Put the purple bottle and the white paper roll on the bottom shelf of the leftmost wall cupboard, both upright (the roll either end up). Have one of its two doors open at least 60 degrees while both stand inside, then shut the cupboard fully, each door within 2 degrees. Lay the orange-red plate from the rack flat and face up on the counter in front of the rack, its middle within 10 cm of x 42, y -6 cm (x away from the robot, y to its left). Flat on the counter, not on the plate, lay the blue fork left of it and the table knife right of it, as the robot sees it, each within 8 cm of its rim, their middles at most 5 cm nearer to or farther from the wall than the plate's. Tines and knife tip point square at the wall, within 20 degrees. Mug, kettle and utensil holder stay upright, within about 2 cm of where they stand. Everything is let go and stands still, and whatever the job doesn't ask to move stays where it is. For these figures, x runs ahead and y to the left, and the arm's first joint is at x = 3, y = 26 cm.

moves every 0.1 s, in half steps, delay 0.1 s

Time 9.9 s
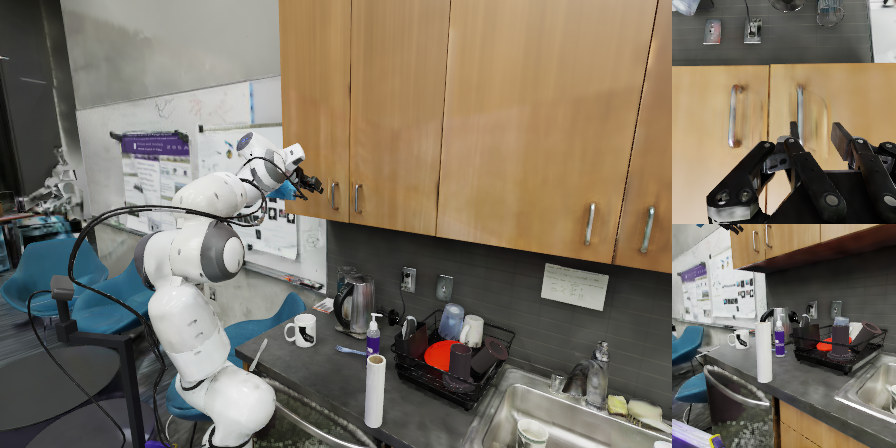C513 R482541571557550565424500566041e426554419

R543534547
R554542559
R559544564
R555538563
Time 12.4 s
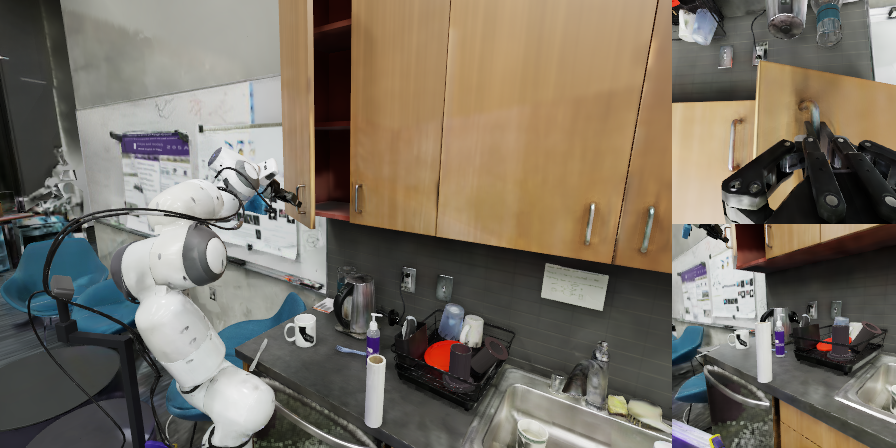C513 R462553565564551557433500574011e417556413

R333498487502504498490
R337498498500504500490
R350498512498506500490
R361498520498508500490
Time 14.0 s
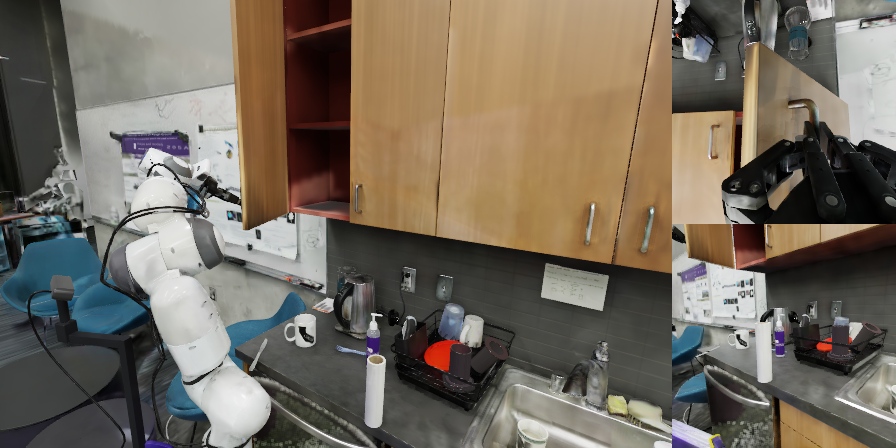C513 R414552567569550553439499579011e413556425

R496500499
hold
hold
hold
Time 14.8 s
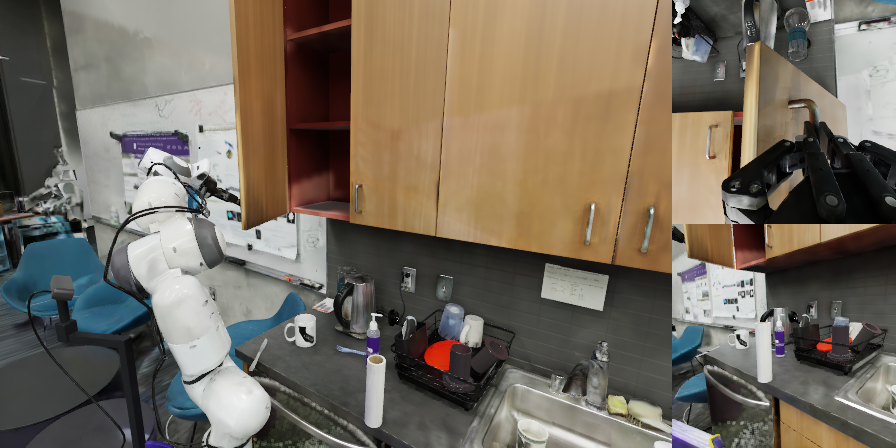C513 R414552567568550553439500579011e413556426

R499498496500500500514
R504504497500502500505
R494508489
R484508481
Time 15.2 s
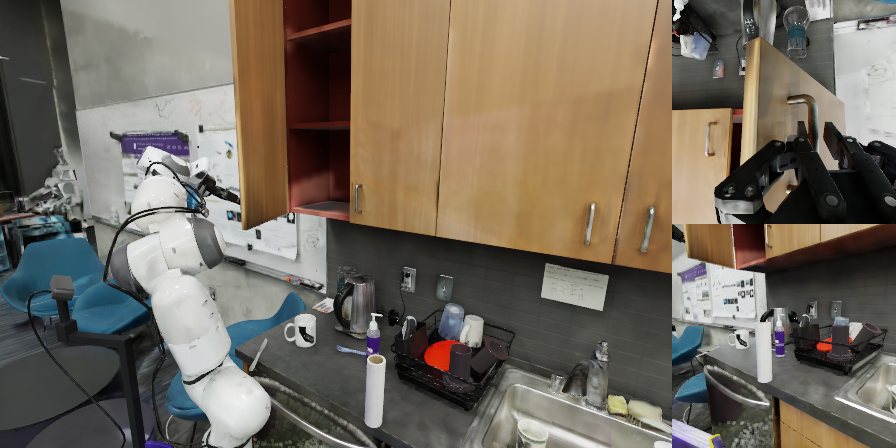C513 R413551567568550554438500578026e413556426

R458504461500500502500
R434500443500498502500
R430498430500496502500
R437498424502494502500
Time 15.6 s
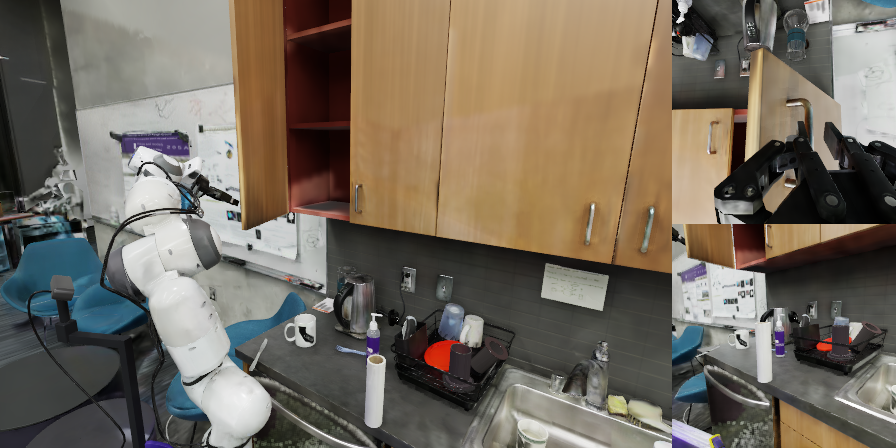C513 R407550563568549554437501578026e411557423

R469500422504494499540
R502502422504492497540
R546504420507490495540
R576502416511486492540
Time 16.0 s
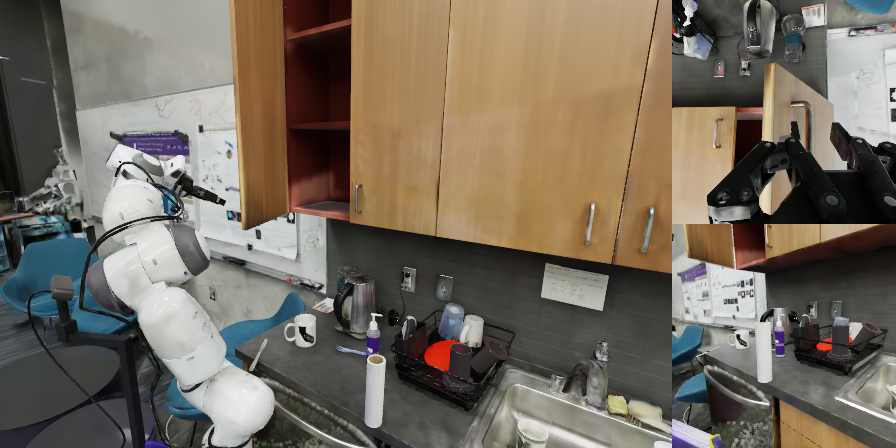C513 R400548551566548558434501575044e409559412

R600506414513484492540
R610508412515484491530
R601514420513484493520
R586518429511486496510
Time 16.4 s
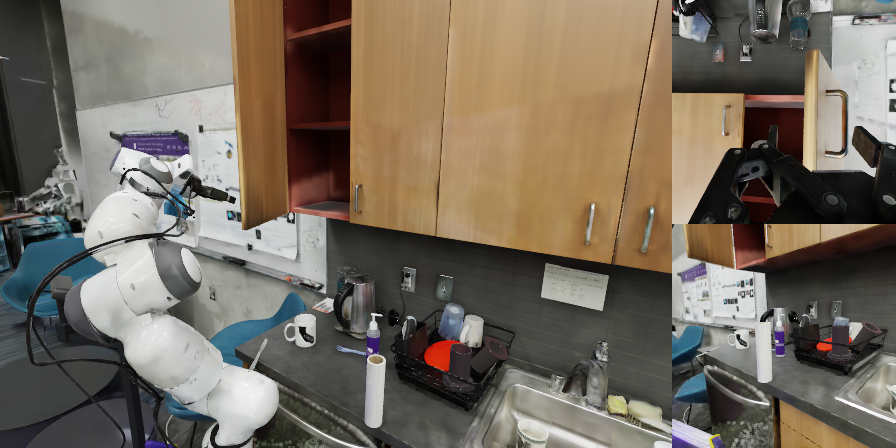C513 R413545541565541564429502570084e411563394

R563522447510488498500
R546522463508490499500
R527520481506492501500
R517518493504494501500
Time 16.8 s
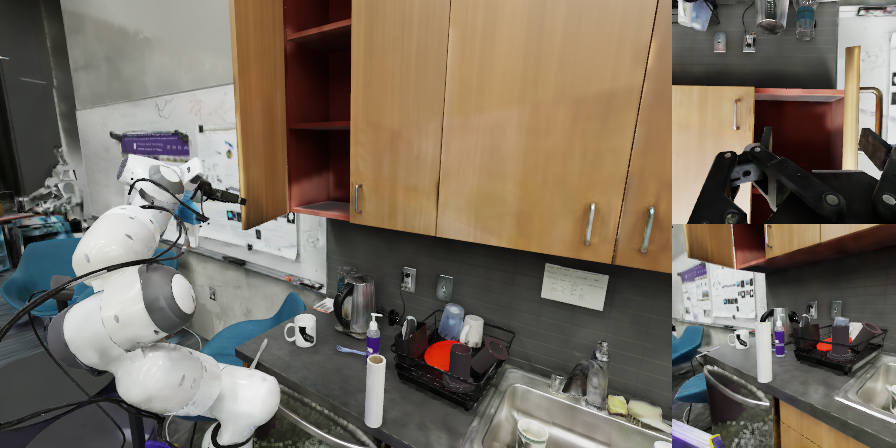C513 R422545532563536568426502567089e413569382

R510516500503494504500
R507514505503494504500
R507512505503494504500
R507512505503494504500
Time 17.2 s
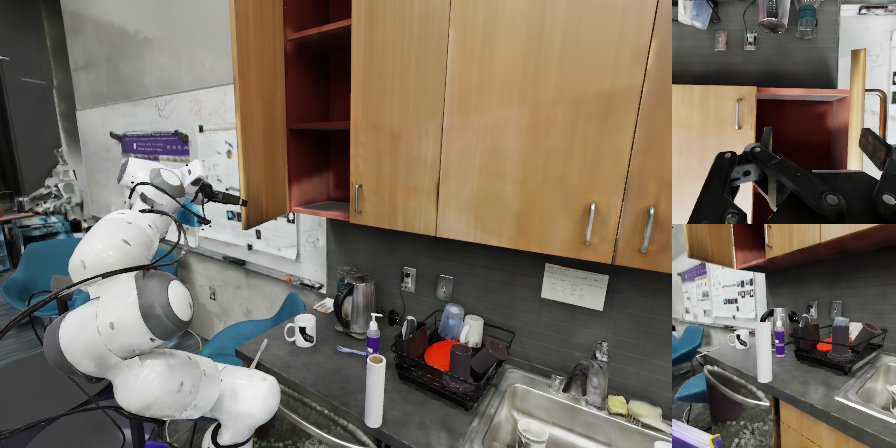C513 R423546531563535569426502567089e413570380

R507510503
R502506502
hold
hold
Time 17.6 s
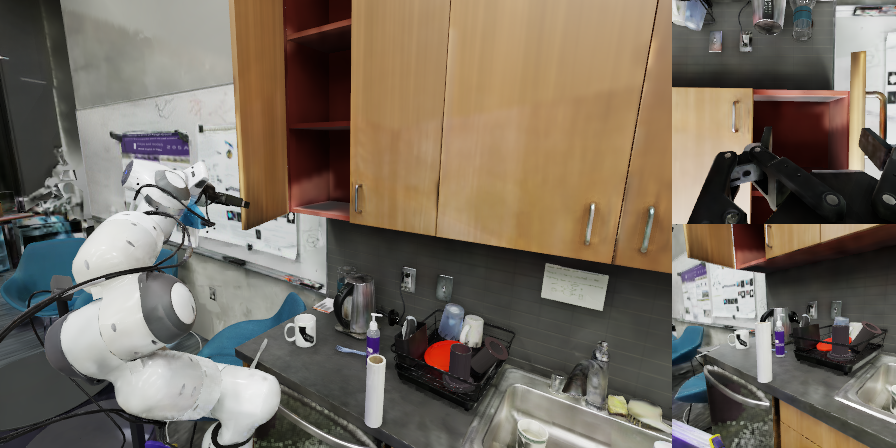C513 R423547532561536571424501565089e415570379

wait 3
R511512502500504502500
R519524503
R547558501498510502500
R569586501498514502500
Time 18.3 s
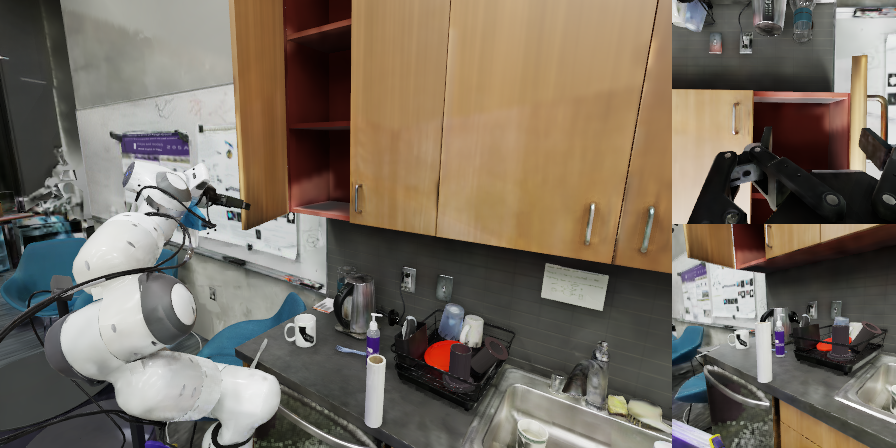C513 R425550532561536570425501566089e415570378

R594616501500518502500
R610632502500520502500
R622642497500522502500
R625644495502522502500
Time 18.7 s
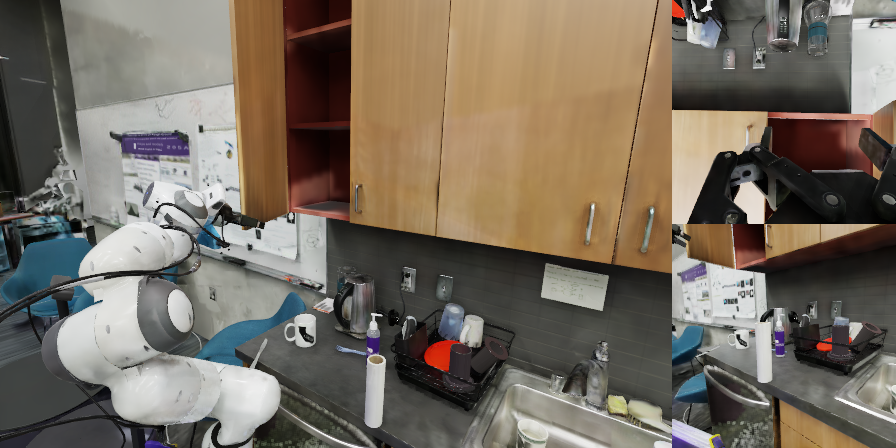C513 R437567534566539564429501571089e414572377

R623644495502522502500
R623642495502524502500
R621642495502524502500
R622640497502524502500
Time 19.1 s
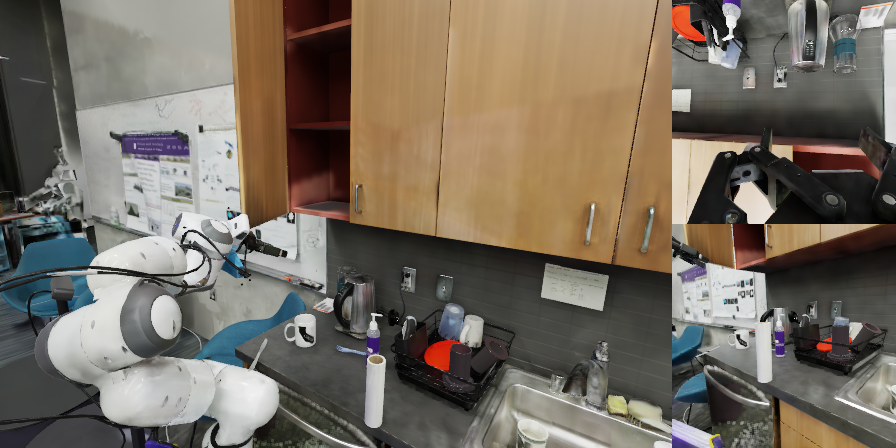C513 R458593534572541556438501579089e408572379

R620640500501522504500
R619642504501522504500
R620644508501522504500
R620646510499524504500
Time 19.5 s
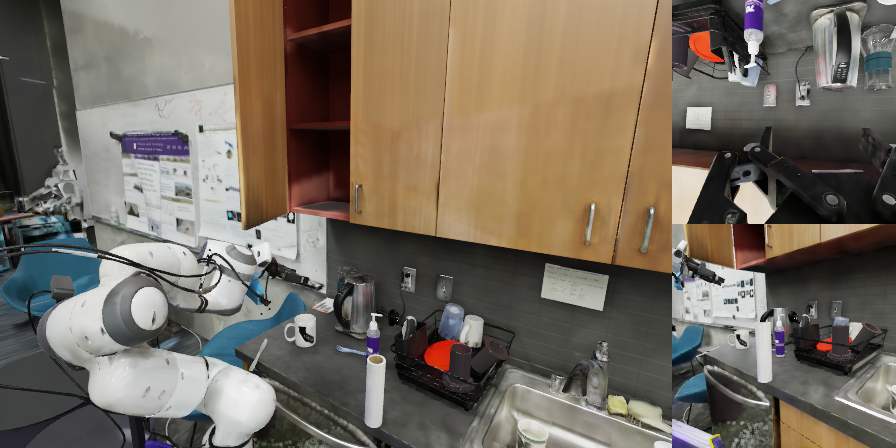C513 R475615533577542548446501584089e401570390

R620648512499524506500
R621648516499524506500
R619648518500522508500
R619646524501522508500
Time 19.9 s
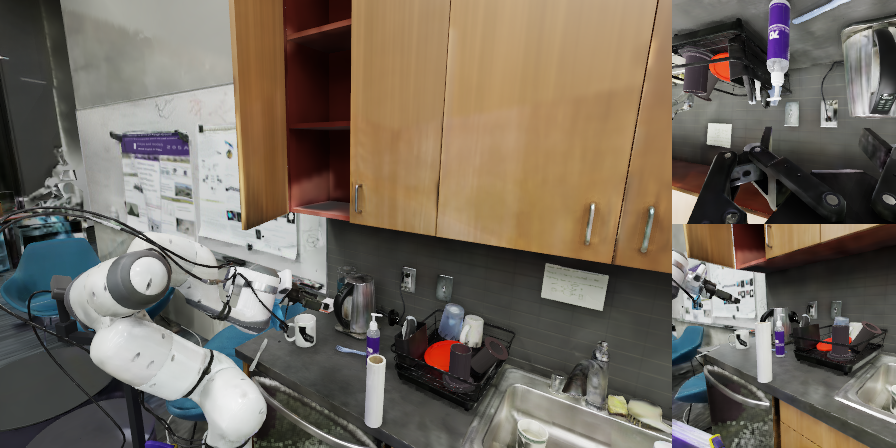C513 R491635531581543540455502589089e397565409

R610630530502520510500
R601620538504518509500e668444635
R587596539506514509500e678454601
R575584541506512509500
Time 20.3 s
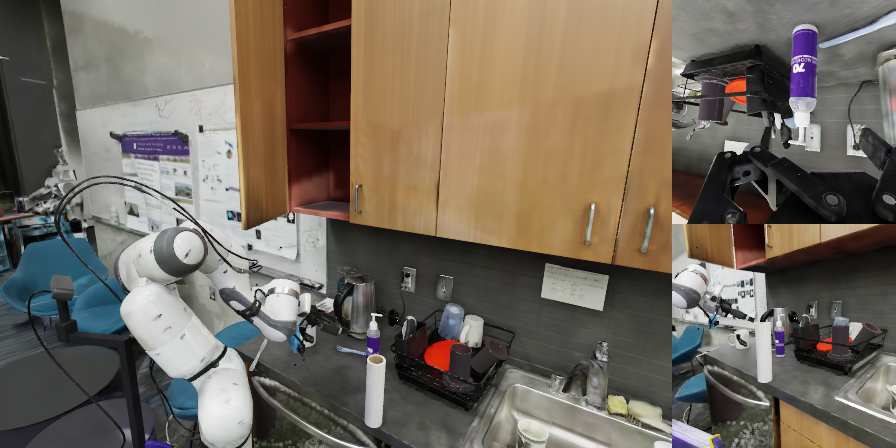C513 R506655530584545531464504593089e407559430

R558562536505510507500
R545544532507508505500
R530522529506506501500
R521506523506504499500
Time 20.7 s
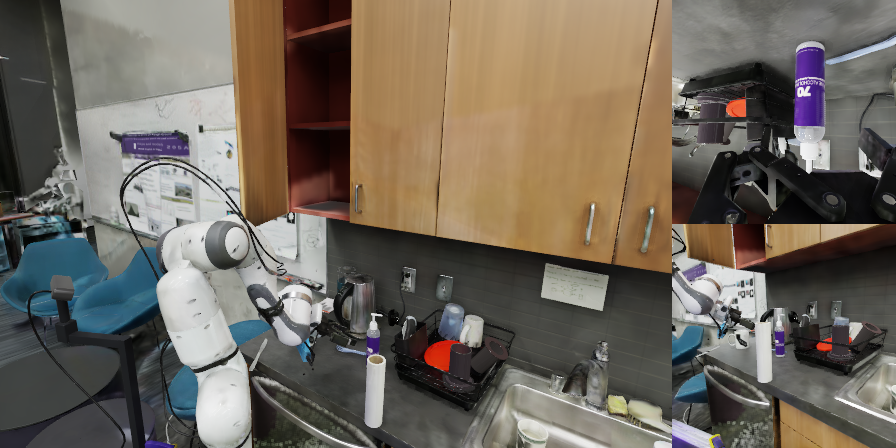C513 R513666532583549528467502595089e426555438

R516496519506504497500
R515490515506504497500
R515488513506504497500
R516488511506504497500
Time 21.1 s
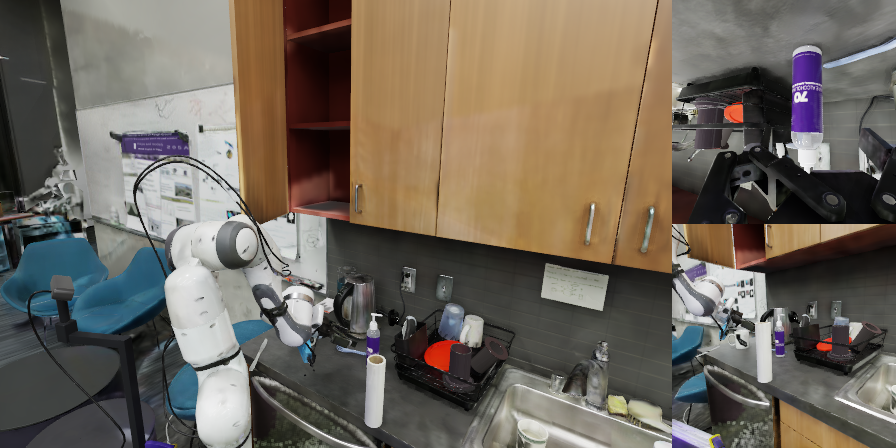C513 R514666534583549528468501595089e429555439

R514492510
R509498506
R505500503
hold
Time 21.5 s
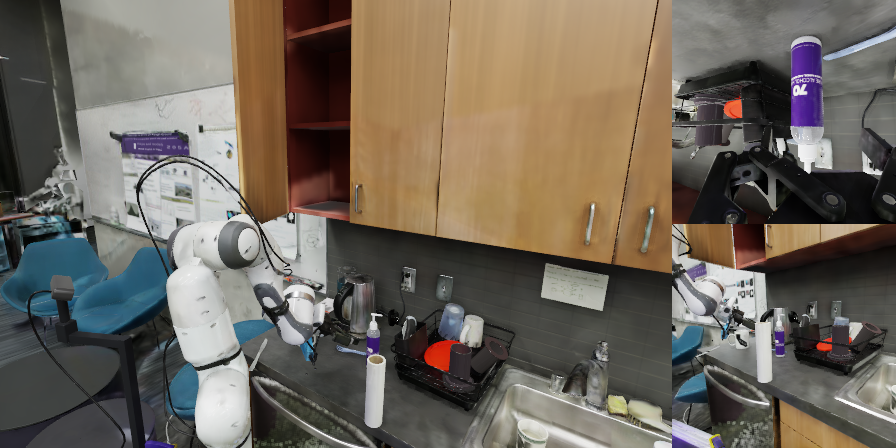C513 R515665535584547527469500595089e430555440

hold
hold
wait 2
R511506502
R524512508
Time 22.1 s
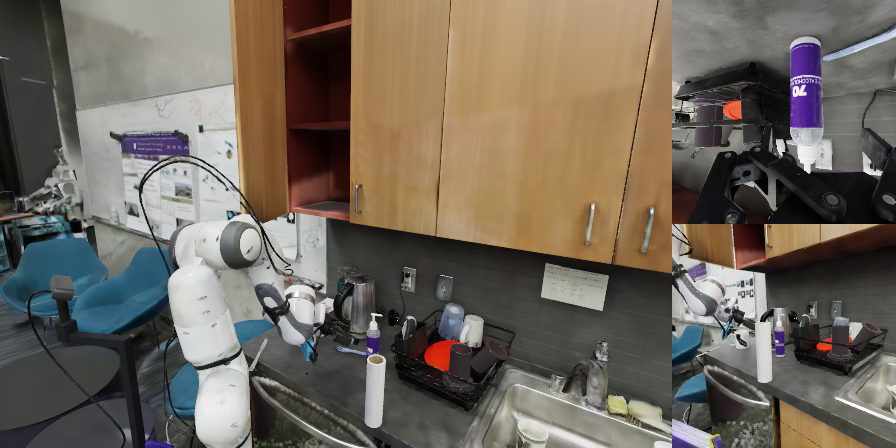C513 R516665535584547527469500595089e431555440

R548530517
R568544526
R577558532
R580566538499500506500
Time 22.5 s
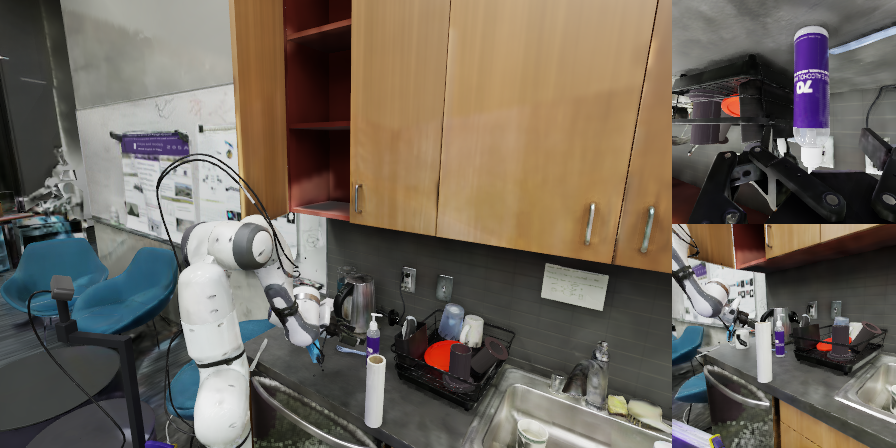C513 R522667536585544528469501595089e439555442

R565560532500500508500
R550552527500500508500
R530536517497500507500
R514520510
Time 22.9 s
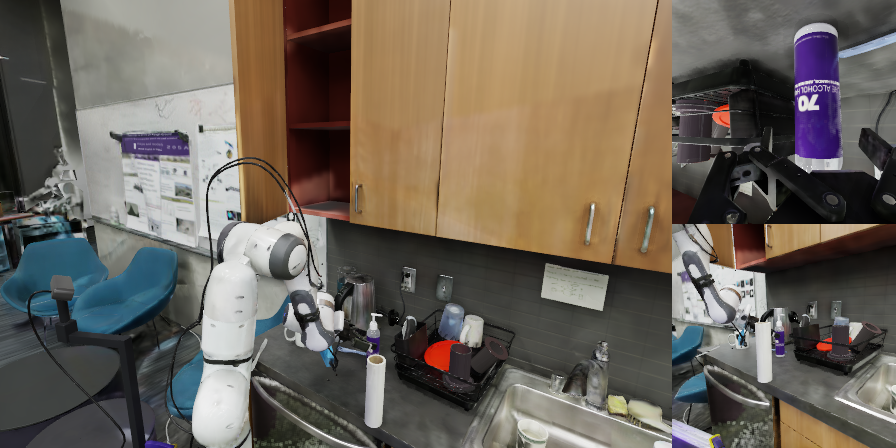C513 R532673540584546528469499595089e456558445

R503510506
R500504500
R500502498494498499460
R500502498494498499460
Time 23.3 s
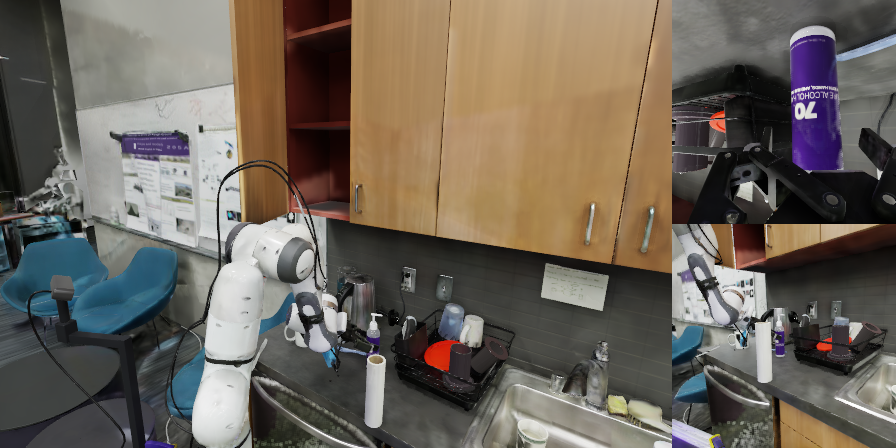C513 R533675542584547528470497595088e460560445

R500502498494500499460
R500504498496500501460
R500504498498500500460
R498502498498500500460
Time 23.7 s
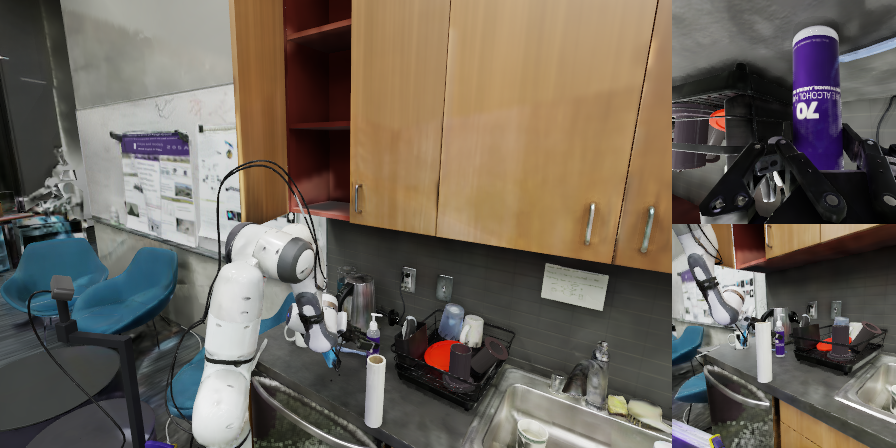C513 R533675541584547528469500595051e460560445

R498504498500502500460
R498502498500502502460
R498502498500502502460
hold
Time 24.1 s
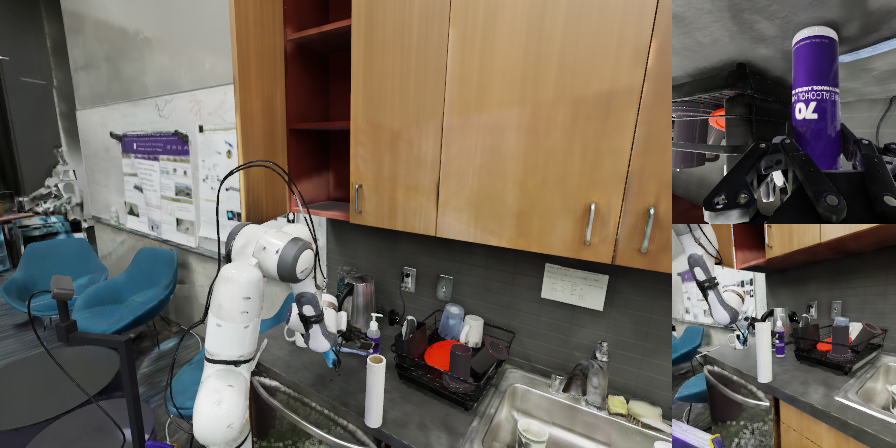C513 R533675541584547528469500595047e460560445

hold
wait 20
R498486498
R498470498
R489438506
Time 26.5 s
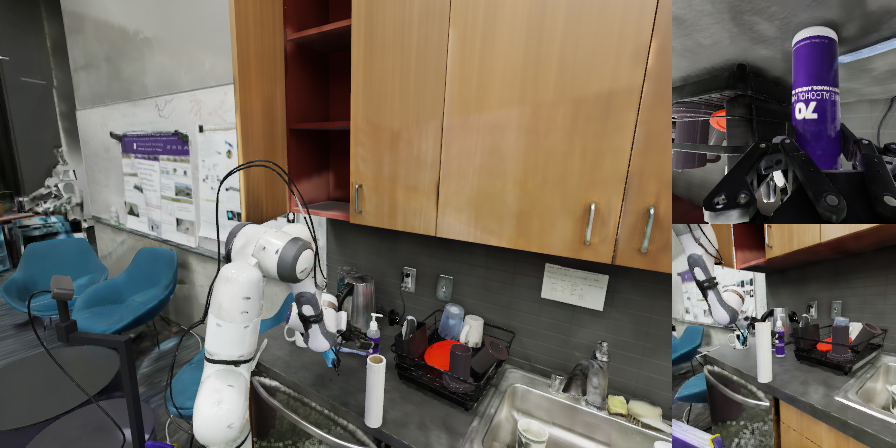C513 R533675541584548527469500595047e459559445

R482404512500498498490
R461368532500494492490
R442338550502492487490
R422322563503490485490
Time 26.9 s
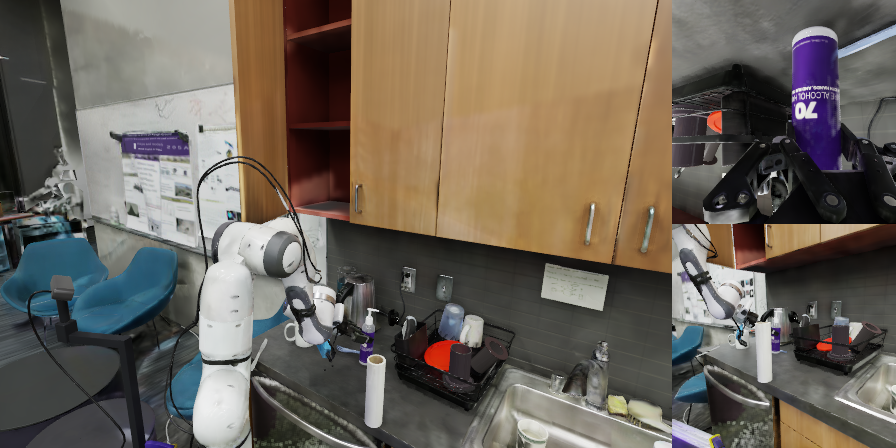C513 R527669544580553528468499595047e450557444

R407314570503490483490
R407312570503486481490
R409310568503484483490
R422308563503480483490
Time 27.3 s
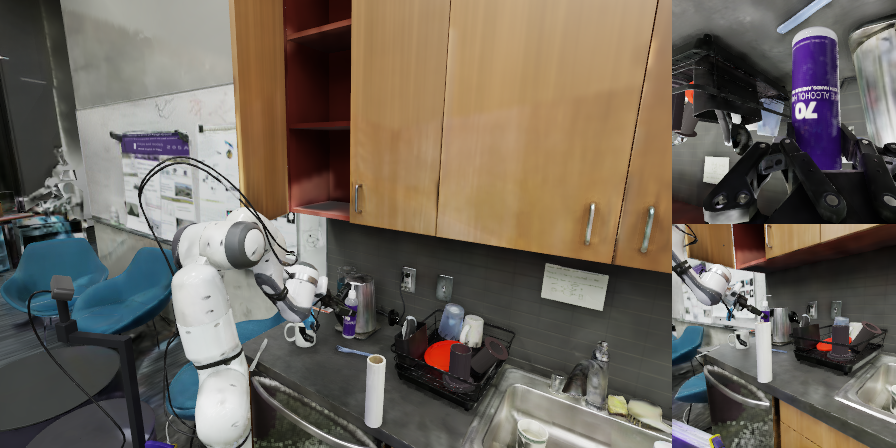C513 R511648556578553533462498593047e431555440

R432306560501476486490e418504444
R445302555502470487490e444504441
R451302554502466489490
R459300553502460489490
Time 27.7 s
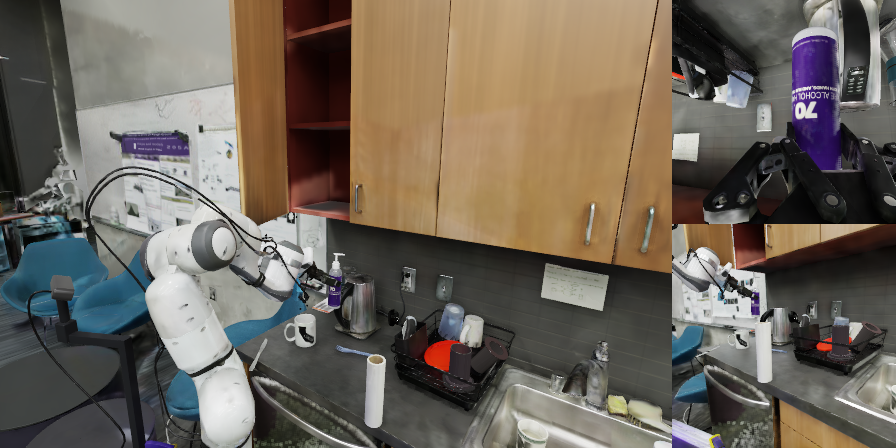C513 R497623566574550545449498586047e418555432

R463298552500458490490
R465300551500456490490
R463300554500454492490
R462304556500454492490
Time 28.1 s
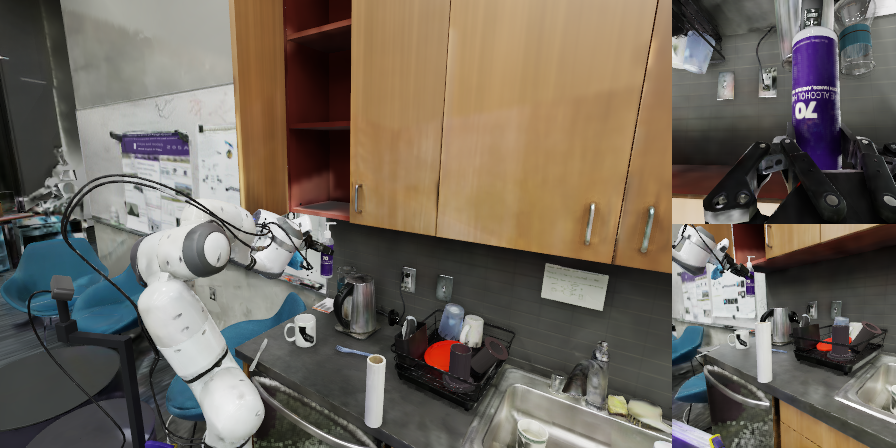C513 R490595574563548561431498572047e419555425

R461308560499454494490
R460312567499452494490
R460316571497452494490
R468330577495456495490
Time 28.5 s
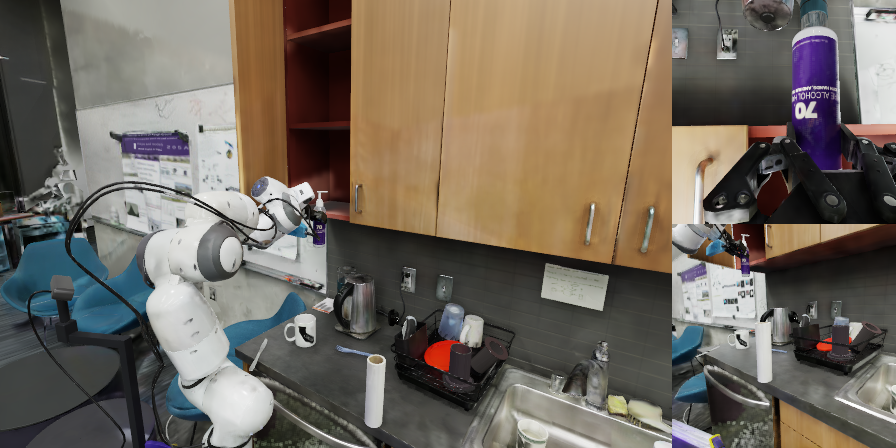C513 R482564581544546578414497550047e427554422

R471340585495460495490
R480366599495466495490
R488386610495470495490
R501418626495478497490
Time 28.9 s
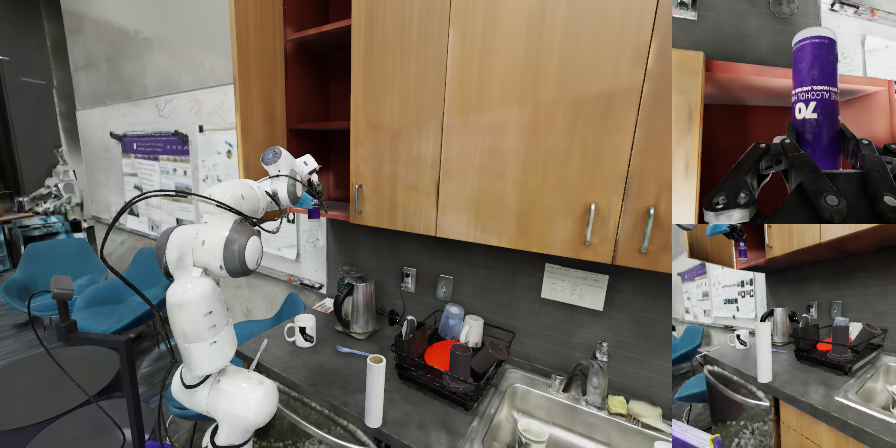C513 R477546590530546584406498535047e434553428

R514438638495482497490
R526462650497490496490
R534476656497494496490
R534486648
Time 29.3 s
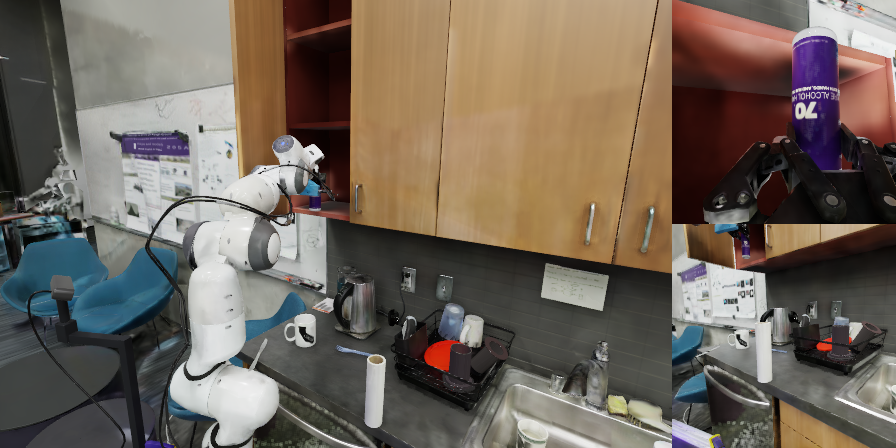C513 R478540607523547585404499527047e440556445

R533488634
R529488602
R526490572
R520492541
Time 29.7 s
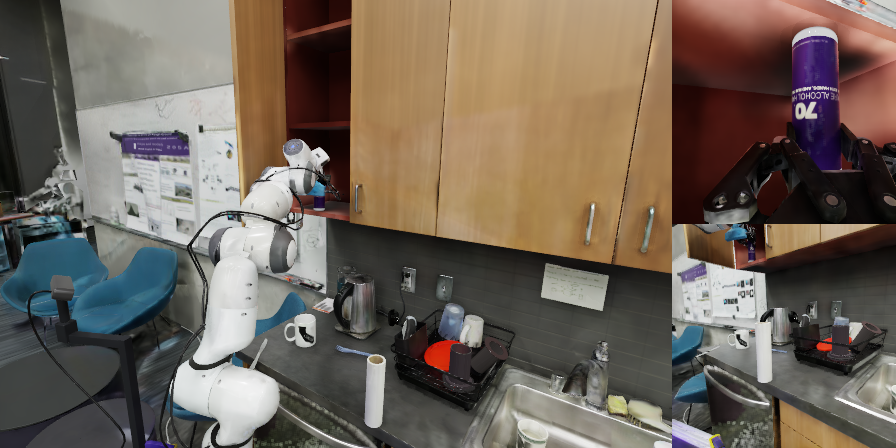C513 R481543625521547585403499525047e446565464

R514502520
R511504506
R508508500
R508508500
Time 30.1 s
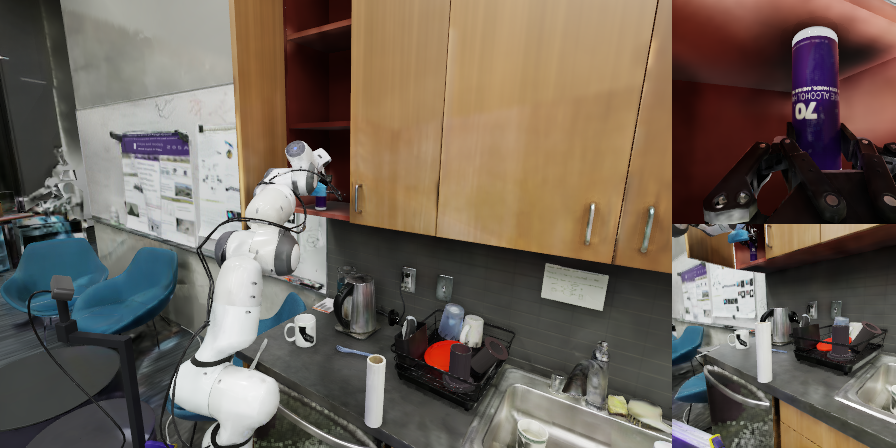C513 R482543629521546586403499525047e448568469

R508510500
R508510500
R508510500
R508510500
R508510500
R510510500
R510508500
R512508500
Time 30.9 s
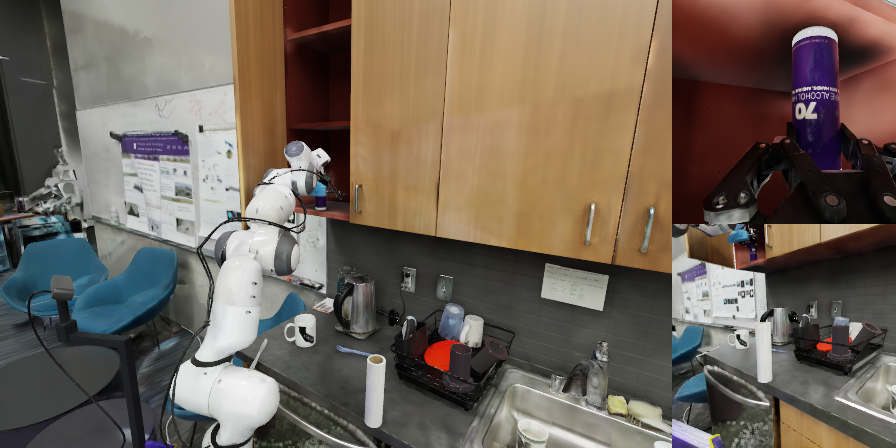C513 R482543629522546586403500525047e447568470

R512508500
R506508499
R500508500
R500508500498502502530
R500508500498502502530
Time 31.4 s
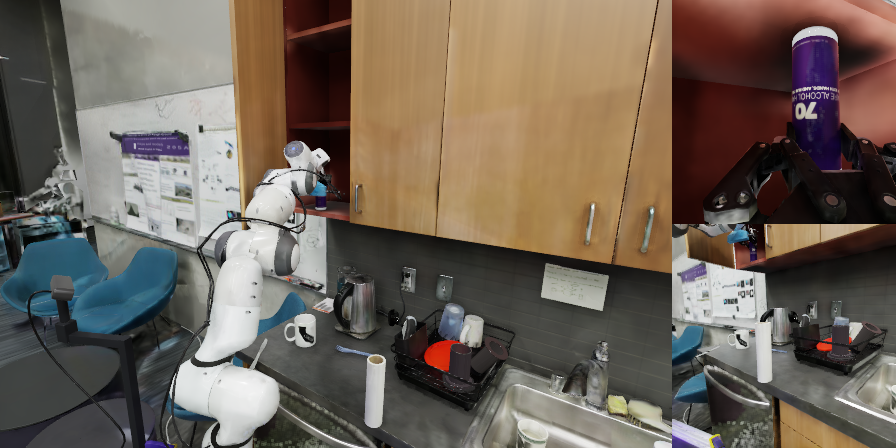C513 R482543629522546586403501525047e447568470

R500508500498502502530
R500502498498502502521
R494490479500502502511
R489482461
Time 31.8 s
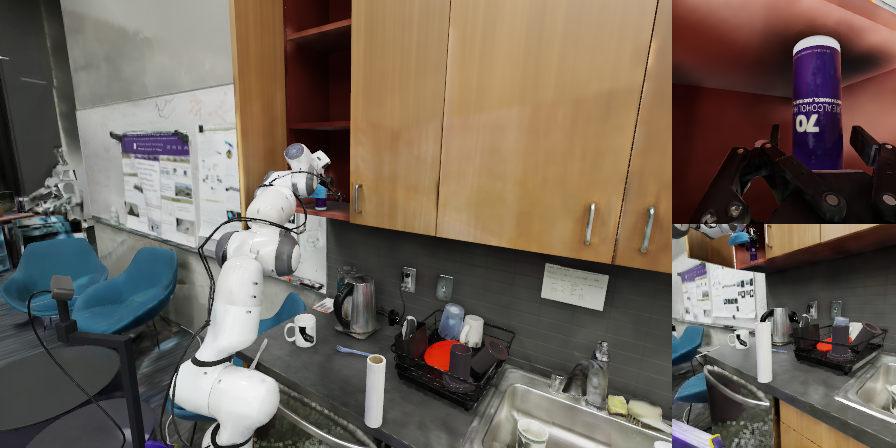C513 R482546630523547585403501525076e448568470

R480476424
R471474391
R469476378
R466482372
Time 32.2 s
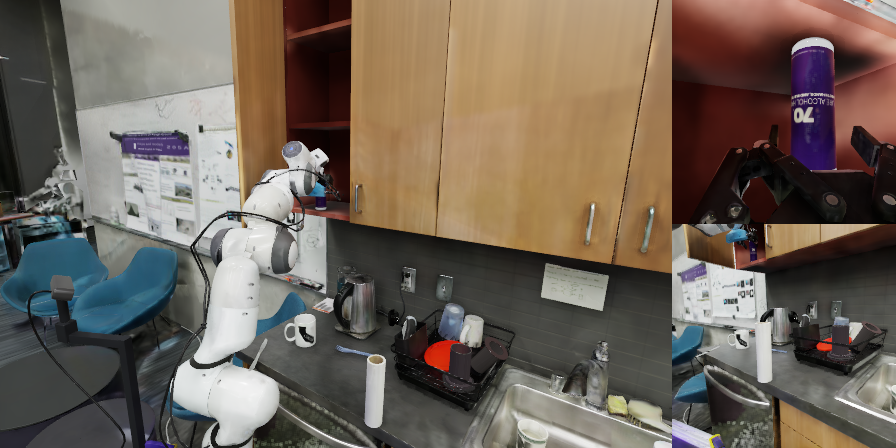C513 R480542622523546585403501526077e445563461

R475498387501500504512
R484514403501500504512
R506542401500496502509
R520564392500494502500
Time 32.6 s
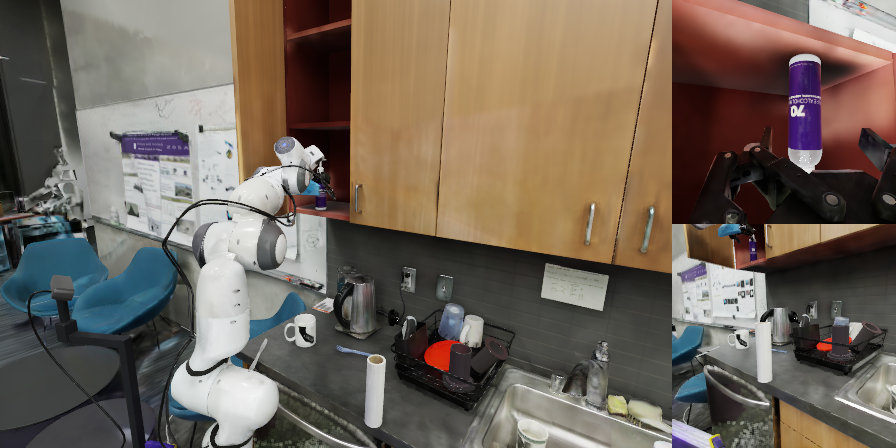C513 R477542609523547585403500526089e441557447

R538588365500492500500
R547600340500492500500
R550608322502490498500
R548612312502490498500
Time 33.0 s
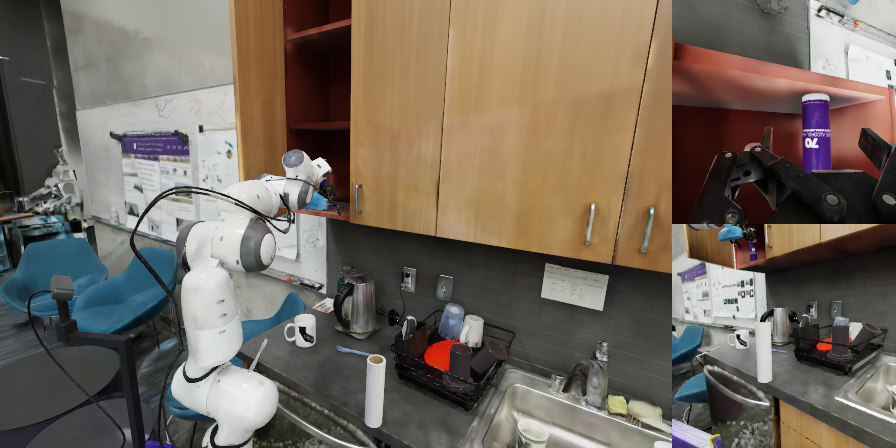C513 R484556594518548586402500521089e437554432

R542614311504490499500
R538614314504488501500
R535614316504488501500
R533612321504486501500
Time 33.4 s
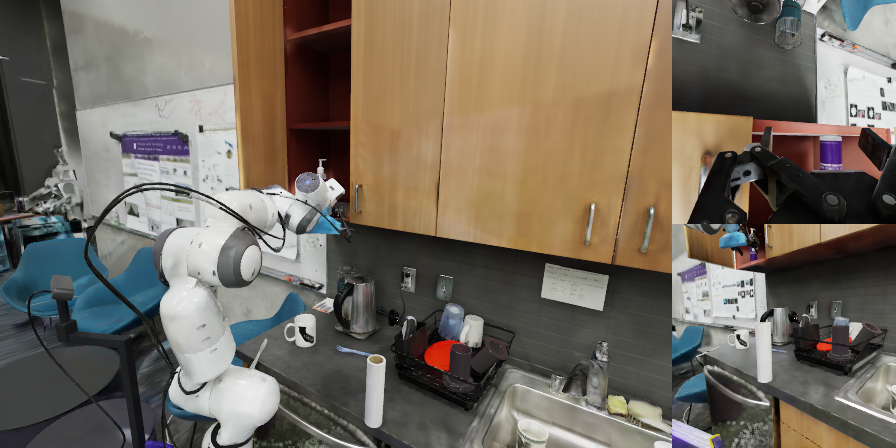C513 R493570573516549586402501517089e435554414

R530612325506486501500
R529610330507486503500
R526610334509486502500
R524608339509484502500
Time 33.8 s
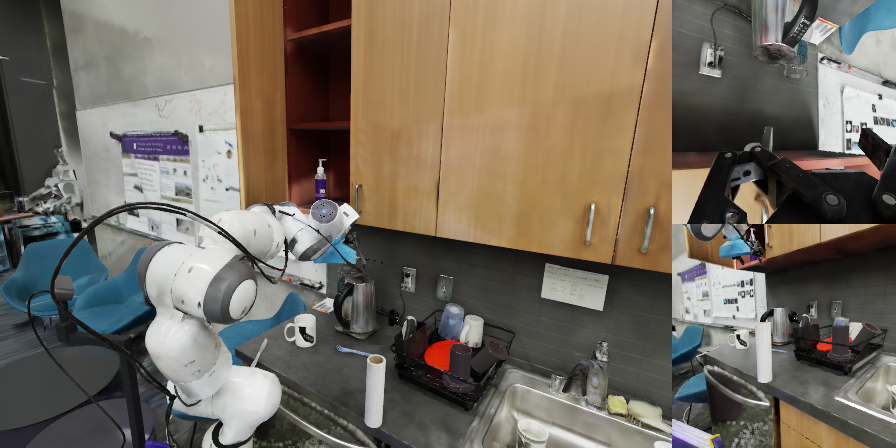C513 R502588549512550586401502513089e438559394

R523606341509484502500
R519606344509482504500
R520606346507482503500
R522606345507482503500
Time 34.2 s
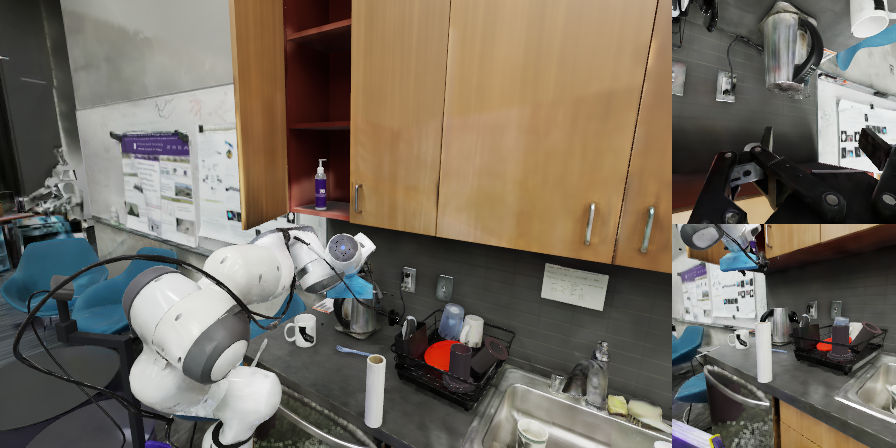C513 R510605526508550587400501508089e439569376

R524604345506482501500
R524602349508482500500
R525602353508482500500
R526602357508484500500
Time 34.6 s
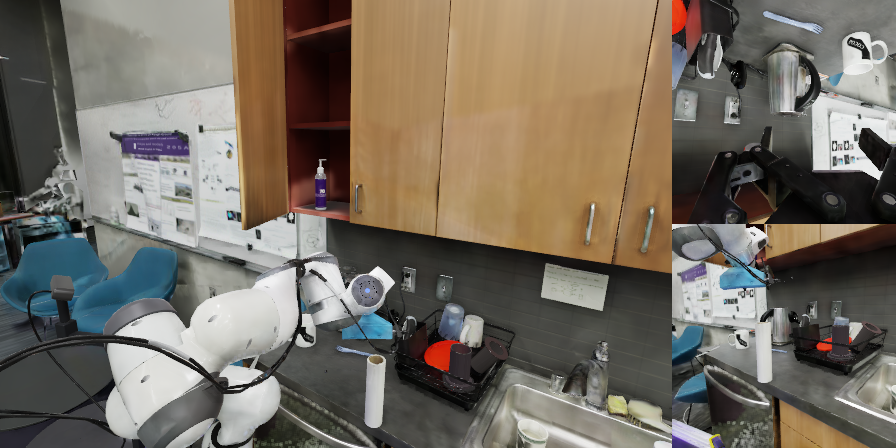C513 R517622502502550587400500502089e434580363

R528600358508484500500e461546467
R529600362506484501500e472532479
R532596368506484499500
R537592373504484499500
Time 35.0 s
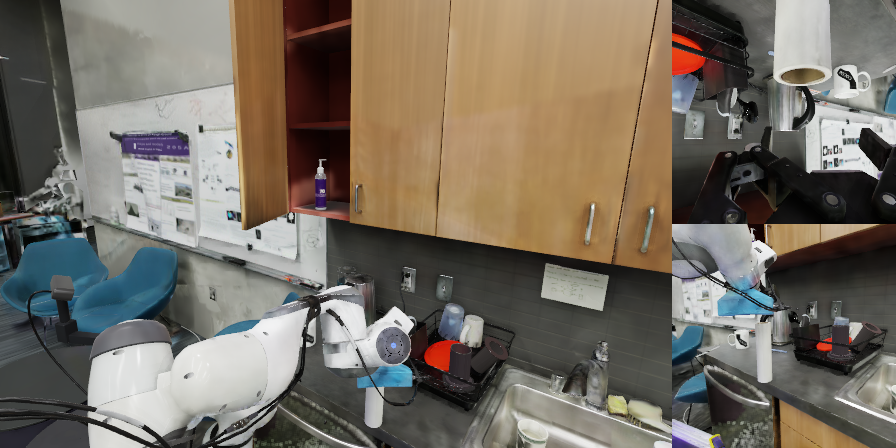C513 R523639479497548587400499496089e428588358

R533592394504486499500
R526596412502486500500
R511596441500486500500
R501594463500486500500
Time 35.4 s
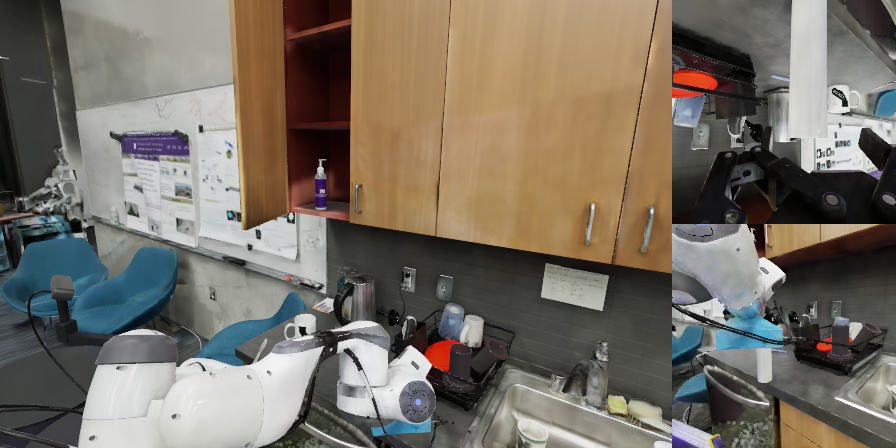C513 R528653462494547588400500493089e428591356

R497576484500486500500
R495560495500488500500
R496536501500490500500
R498522500500492500500
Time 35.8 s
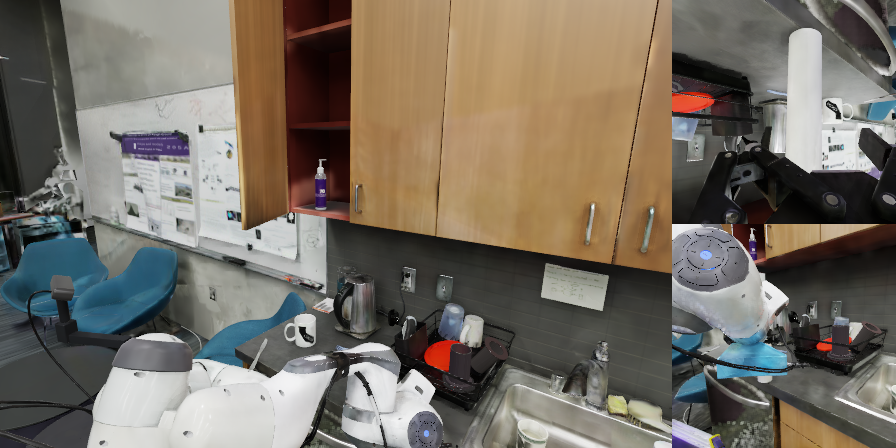C513 R527663458490547588401500489089e431592355

R498512502500494500500
R498510502
R498508502
R498508502
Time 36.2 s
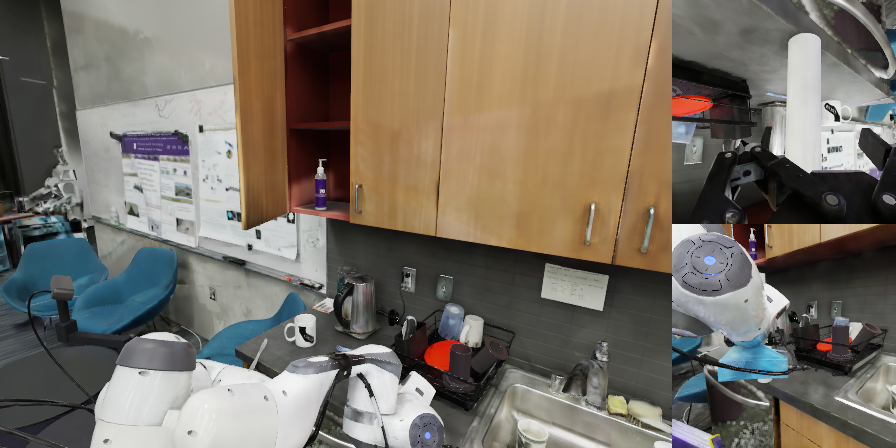C513 R527664458490548587401500488089e433591355

R498506502
R498504502
hold
hold
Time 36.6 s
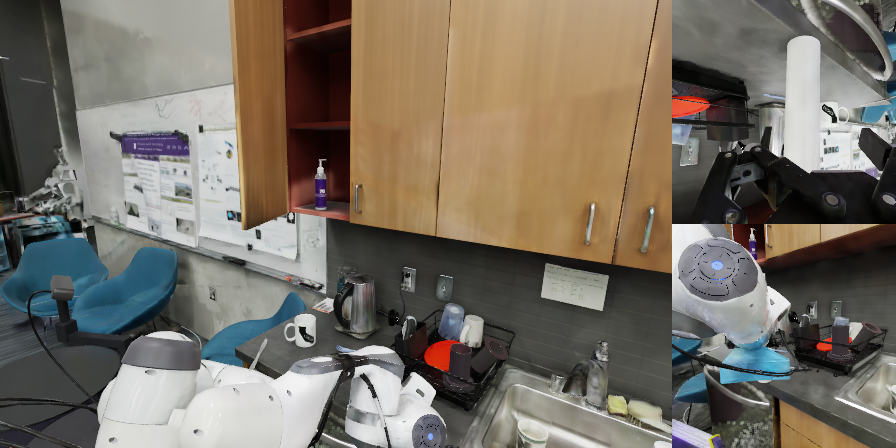C513 R527665458488548587401500486089e434591355

hold
hold
hold
hold
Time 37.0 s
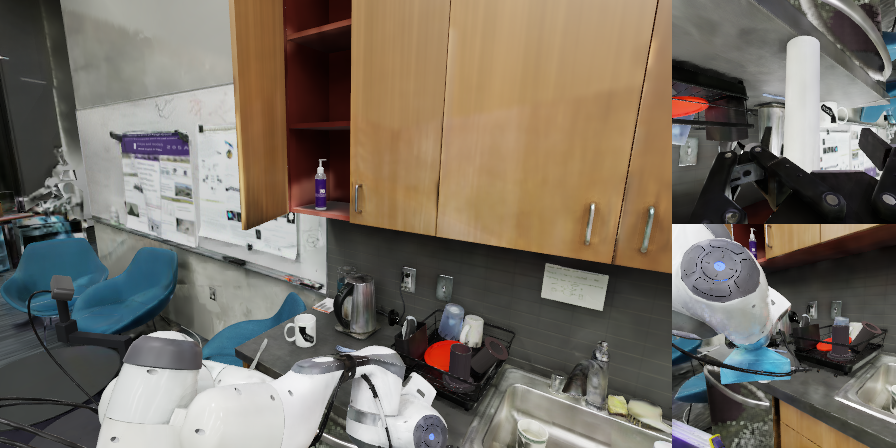C513 R527665458488547587401500486089e434591355

hold
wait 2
R496508513
R495514525
R492530552
